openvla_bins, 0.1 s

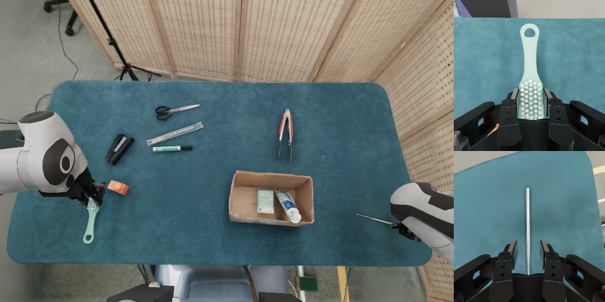R 527 213 755, 0 37 93, -28 89 -35, 30. L -428 160 775, 0 73 69, -100 1 -1, 30. Camera 852, 0 -37 -93

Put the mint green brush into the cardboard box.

128 128 128 128 128 128 91 138 125 123 133 129 128 0
